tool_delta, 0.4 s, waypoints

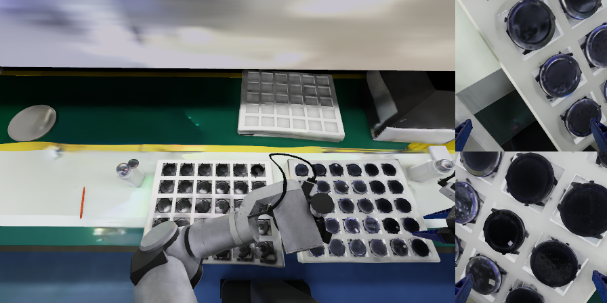R 601 640 69, -38 92 6, 82 31 48, 103. L 223 641 68, 38 92 7, 82 -30 -48, 103. Camera 740, 1 90 44, 100 -1 0

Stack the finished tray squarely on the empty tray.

R491516494500500501499 L507513508500500500500
